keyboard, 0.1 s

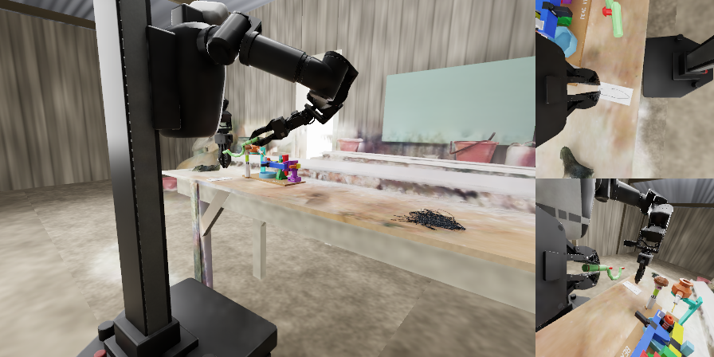R -65 51 1180, -86 40 32, 46 88 13, 16. L -219 188 1383, 2 100 0, -77 2 63, 13. Camera 258, 0 18 98, 100 0 0

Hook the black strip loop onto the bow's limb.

R> x14 L> f3 w1 e1 x1
